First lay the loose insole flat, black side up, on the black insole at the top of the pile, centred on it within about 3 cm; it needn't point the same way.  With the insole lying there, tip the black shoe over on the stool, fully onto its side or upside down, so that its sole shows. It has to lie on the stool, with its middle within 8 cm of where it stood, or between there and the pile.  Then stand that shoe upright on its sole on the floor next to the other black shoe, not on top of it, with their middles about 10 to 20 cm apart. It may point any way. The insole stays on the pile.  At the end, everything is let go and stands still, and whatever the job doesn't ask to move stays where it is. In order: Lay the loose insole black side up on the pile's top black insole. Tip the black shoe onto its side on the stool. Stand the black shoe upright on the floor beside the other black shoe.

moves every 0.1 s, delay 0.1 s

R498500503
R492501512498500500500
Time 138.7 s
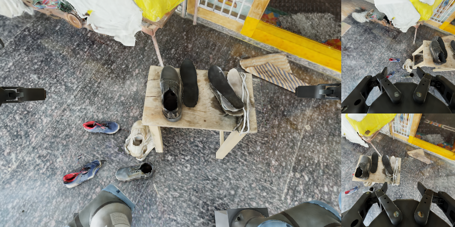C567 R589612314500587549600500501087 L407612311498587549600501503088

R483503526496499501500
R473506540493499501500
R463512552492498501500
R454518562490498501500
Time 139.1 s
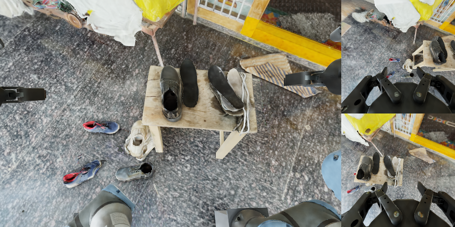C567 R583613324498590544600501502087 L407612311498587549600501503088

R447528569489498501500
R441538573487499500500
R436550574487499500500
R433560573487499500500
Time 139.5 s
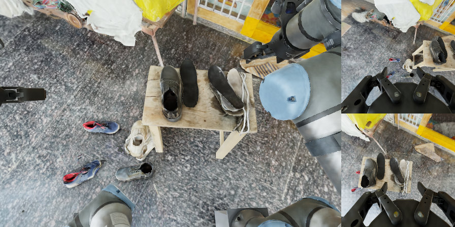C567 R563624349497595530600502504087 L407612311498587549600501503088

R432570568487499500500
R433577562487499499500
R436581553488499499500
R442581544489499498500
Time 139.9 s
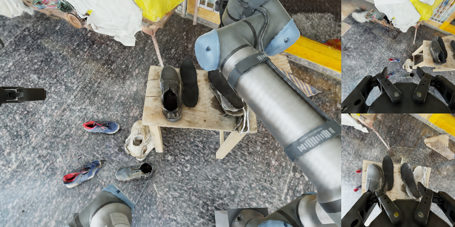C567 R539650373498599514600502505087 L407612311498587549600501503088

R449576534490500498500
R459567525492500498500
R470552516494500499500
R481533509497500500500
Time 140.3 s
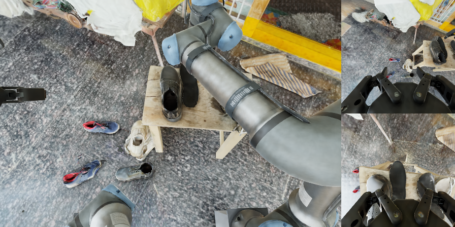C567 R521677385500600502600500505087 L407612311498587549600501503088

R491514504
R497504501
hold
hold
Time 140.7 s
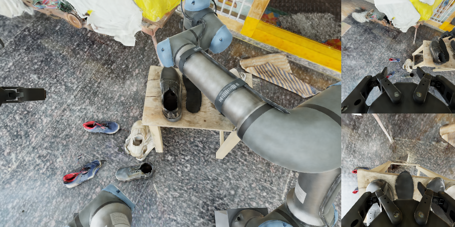C567 R518682387500600500600500505087 L407612311498587549600501503088

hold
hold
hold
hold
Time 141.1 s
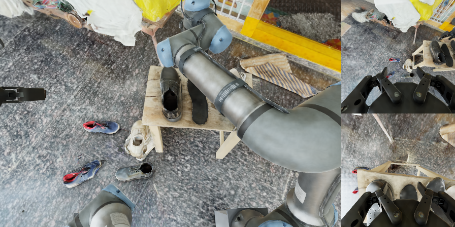C567 R518682387500600500600500505087 L407612311498587549600501503088

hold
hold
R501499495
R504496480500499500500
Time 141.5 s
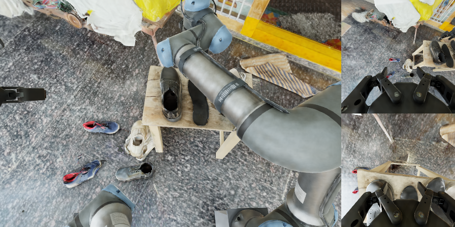C567 R518683387500600500600500505087 L407612311498587549600501503088

R508494459500497500500
R513492441500496500500
R518495430500496500500
R522498426500496500500
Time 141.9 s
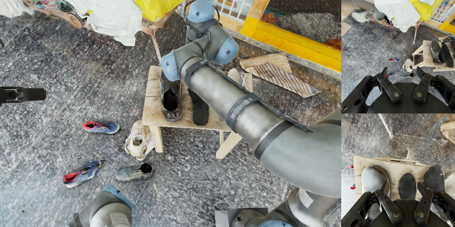C567 R521681371500600500600500508087 L407612311498587549600501503088

R523502429500497500500
R520504441500497500500
R514504462
R507501483
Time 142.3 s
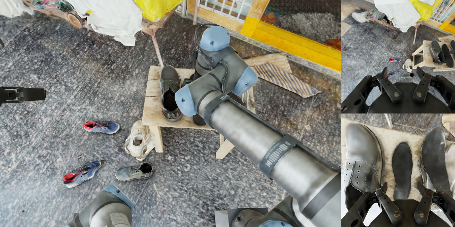C567 R529682347500600500599500512087 L407612311498587549600501503088

R502500496
hold
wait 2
R501503499500500500494
R501507499500500500494
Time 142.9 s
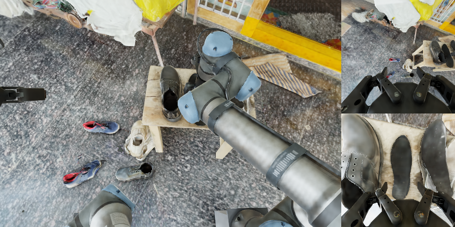C567 R530683345500600500599500512087 L407612311498587549600501503088

R502510499501500500495
R502512499
R502511499
R501511499
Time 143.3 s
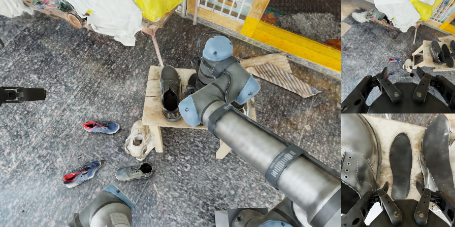C567 R530686344500600500599500513082 L407612311498587549600501503088

R501511500
R501511500
R501511500
R501510500
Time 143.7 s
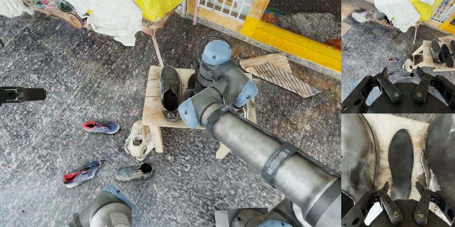C567 R530690344500600501599500513082 L407612311498587549600501503088

R501510500
R500507500
R501505500
R500503500
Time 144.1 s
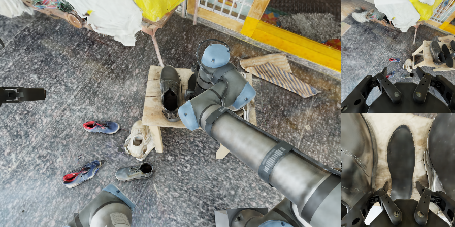C567 R531693344500600500599500513082 L407612311498587549600501503088

R501503500
R501503500
R501503501
R501503501
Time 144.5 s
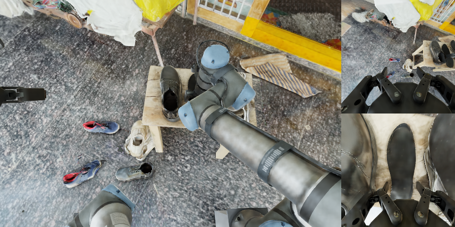C567 R530694344500600500599500513082 L407612311498587549600501503088

R501503501
R501502500
R501503500
R501502500
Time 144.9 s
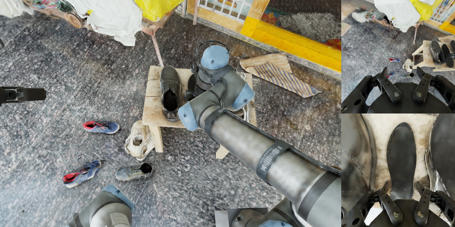C567 R530695344500600500599500513082 L407612311498587549600501503088

R501502501
R501502500
R501503500
R501503500
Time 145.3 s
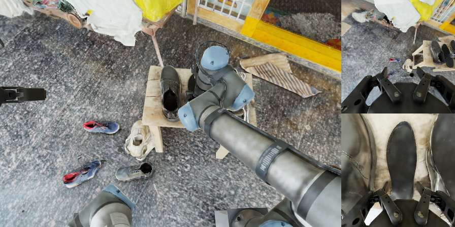C567 R530695344500600500599500513082 L407612311498587549600501503088

R501503501
R501504500
R500500500
R500500500
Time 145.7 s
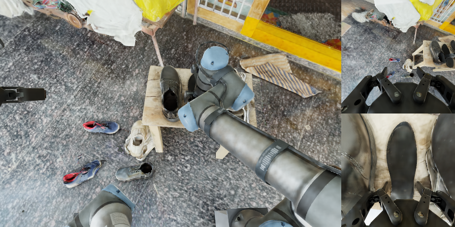C567 R530695344500600501599500513082 L407612311498587549600501503088

hold
hold
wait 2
R500497500501500500491
R500495500501500500491
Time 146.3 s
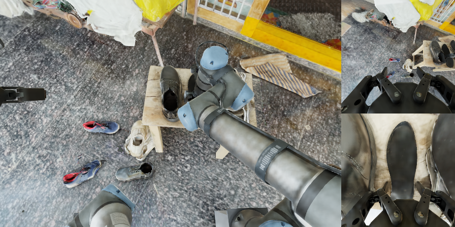C567 R530695344500600500599500513082 L407612311498587549600501503088

R500495500500500501460
R501498500500500500460
R500498501500500501460
R501500500500500500460
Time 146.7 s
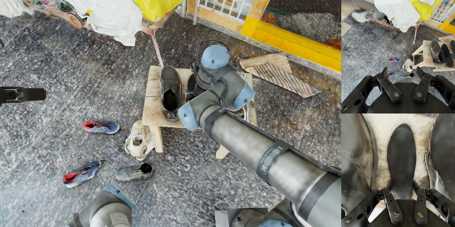C567 R530694345500600501599500513064 L407612311498587549600501503088

R501500500500500500460
R501500500500500500460
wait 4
R500490499
R500481499
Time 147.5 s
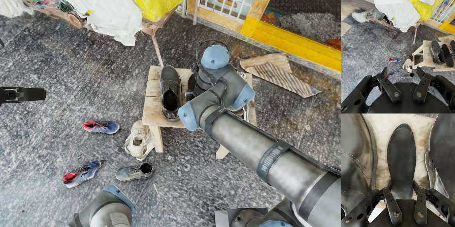C567 R530694345500600501599500513064 L407612311498587549600501503088

R499464500
R499456501
R499468501
R499486501
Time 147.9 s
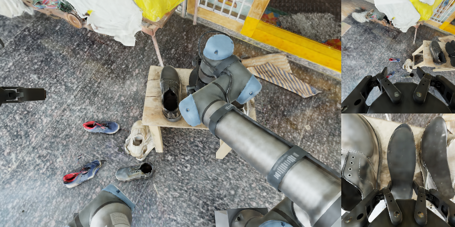C567 R530684344500600501599500513064 L407612311498587549600501503088

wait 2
R503500502500499499490
R514502507500495498490
R529504514501491497490
R542506519501487495490
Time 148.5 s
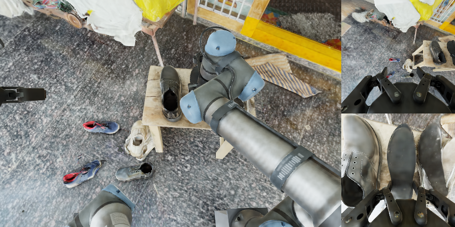C567 R533681346501600501599499516064 L407612311498587549600501503088

R549507521501485494490
R552507520499483493490
R550506517499484494490
R541505513499487495490
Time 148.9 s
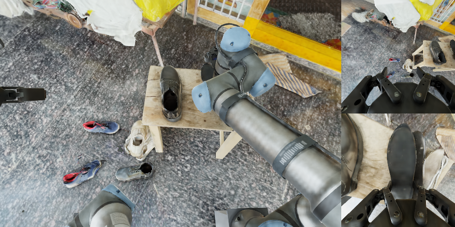C567 R551683353508600502593492535064 L407612311498587549600501503088

R527504508499492497490
R513502504499497499490
R504500501
R500499500
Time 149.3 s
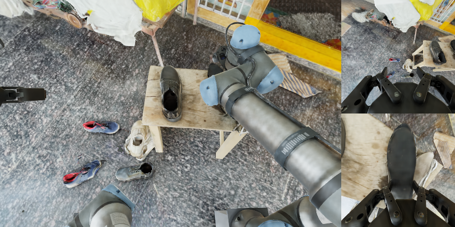C567 R560685355511599502589489543064 L407612311498587549600501503088

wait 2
R500500500
R500501500
R500503501
R500504500
R500504500
R500504499
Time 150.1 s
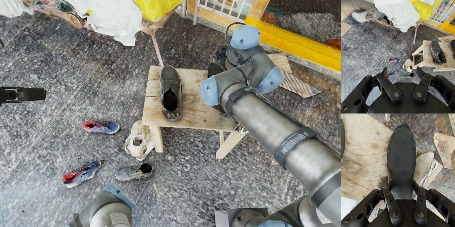C567 R560685356511599502590489543064 L407612311498587549600501503088

R500504500
R500504500
R500504500
R500504500
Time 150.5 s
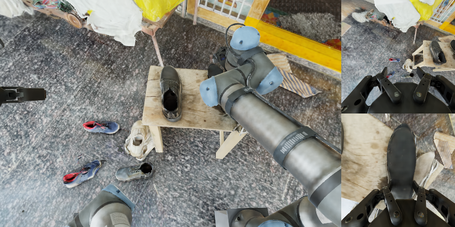C567 R560686356511599502590489543064 L407612311498587549600501503088

R500505499
R500504499
R500504499
R500504500
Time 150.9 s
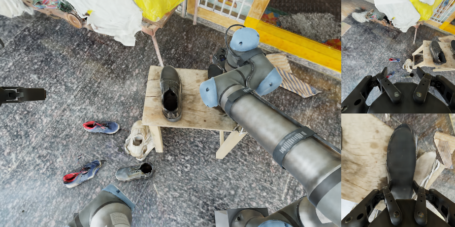C567 R560687356511599502590489543064 L407612311498587549600501503088

R500505500
R500500500
R500500500
R500499500
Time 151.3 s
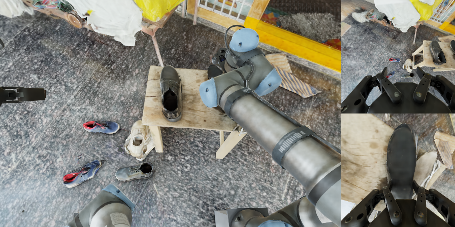C567 R560688356511599502590489543064 L407612311498587549600501503088

hold
hold
hold
R500500500500500500514
R500500500500500500514
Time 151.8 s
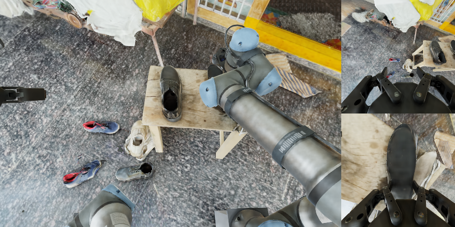C567 R560687356511599502590489543064 L407612311498587549600501503088

R500500500500500500514
R500500500500500500508
hold
hold
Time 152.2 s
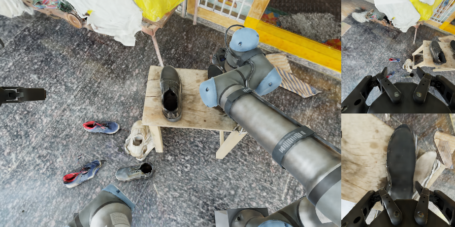C567 R560687356511599502590489543077 L407612311498587549600501503088

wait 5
R500486500
R501472499
R506454495503502502500
R511447491504504503500
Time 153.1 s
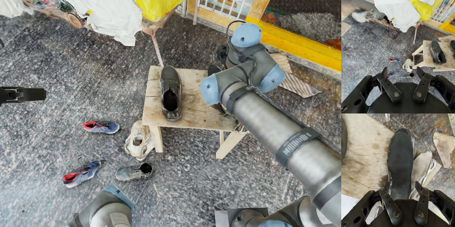C567 R560681355511599502590490543077 L407612311498587549600501503088

R521445484507506505500
R526449480509508506500
R532453475511509507500
R533454475511510508500
